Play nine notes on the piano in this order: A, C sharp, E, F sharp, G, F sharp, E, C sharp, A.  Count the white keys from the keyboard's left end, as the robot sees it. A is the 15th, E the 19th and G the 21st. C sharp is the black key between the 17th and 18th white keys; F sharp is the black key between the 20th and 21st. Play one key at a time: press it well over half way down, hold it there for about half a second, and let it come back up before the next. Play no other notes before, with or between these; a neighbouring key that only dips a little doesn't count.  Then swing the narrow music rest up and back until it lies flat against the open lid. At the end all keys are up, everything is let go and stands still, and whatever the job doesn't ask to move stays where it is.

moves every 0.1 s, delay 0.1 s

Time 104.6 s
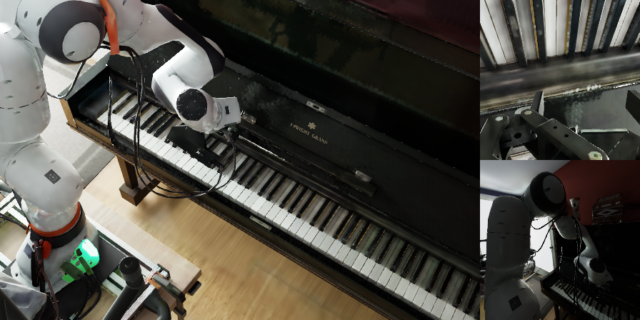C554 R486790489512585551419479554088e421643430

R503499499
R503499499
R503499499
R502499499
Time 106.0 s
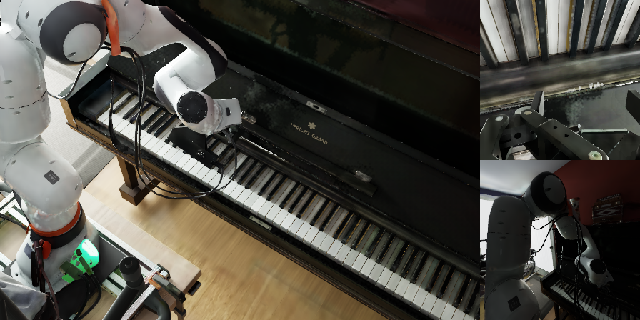C554 R487789489513584552418479554088e421643430

R507489510
R506486508
R504483505
R504480505
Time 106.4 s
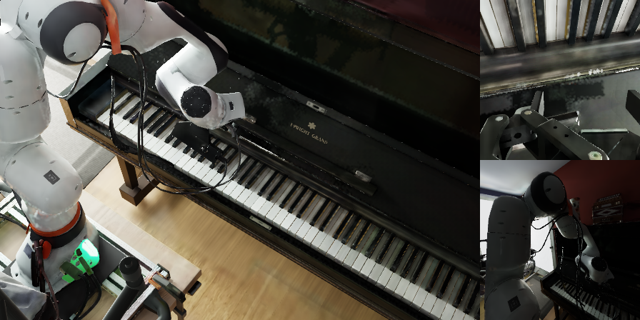C554 R489787492512584553418478553088e421643430

R504474506
R506472510
R507471513
R508475515
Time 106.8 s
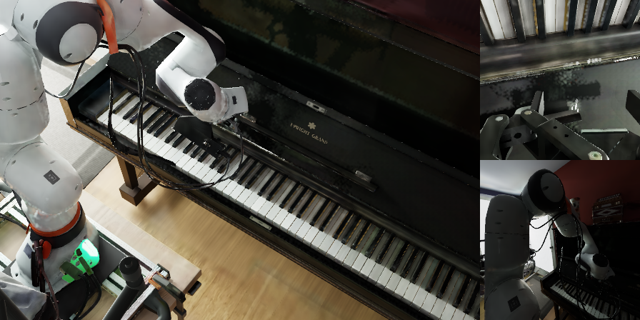C554 R491782494512584552418478553088e420642429

R508480514
R505486510
R504490510
R504492509
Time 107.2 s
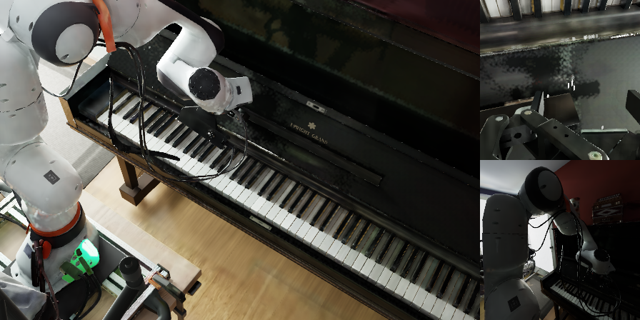C554 R494778498512584553418478553088e419641428

R503494508
R503496508
R503498508
R503501507497501500500
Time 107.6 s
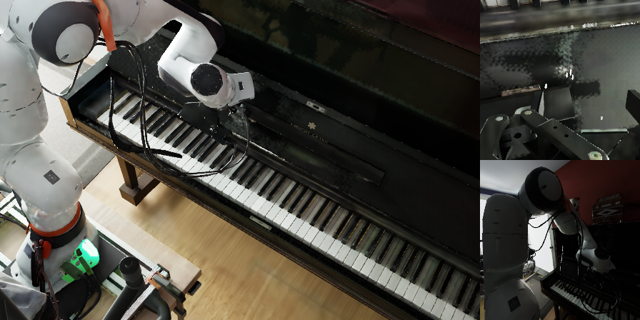C554 R495777500512583554418478553088e419641428

R503503506497501500500
R502505505497501500500
R502505504497501500500
R501505504497501500500
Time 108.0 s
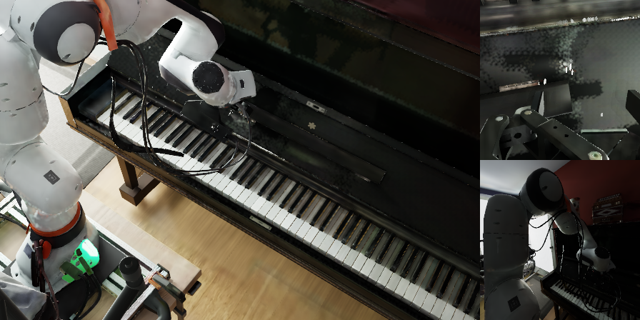C554 R496777501512583554418478553088e420641429

R500504503497501500500
R500503503497501500500
R500502502497501500500
R500502502497502500500
